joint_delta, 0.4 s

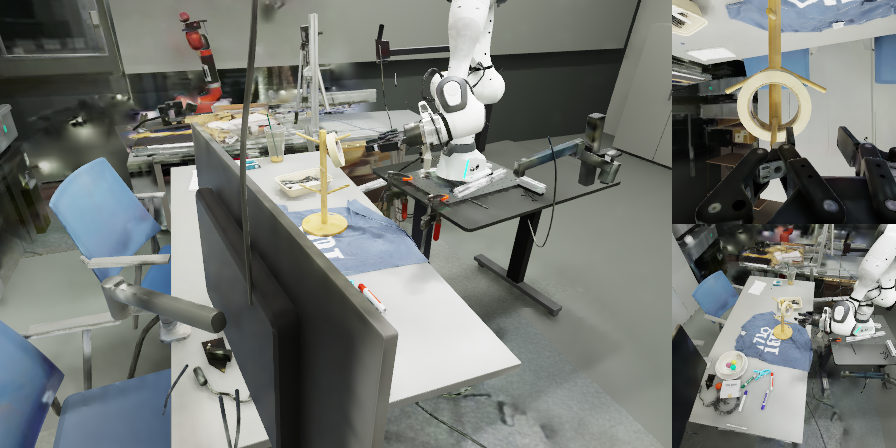R joints 44 -5 -6 -155 -96 113 148, 474 101 321, 79 -54 -29, 57 82 0, 47. Camera 1166 1170 749, -41 -77 -49, -88 47 0

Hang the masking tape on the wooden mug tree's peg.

done
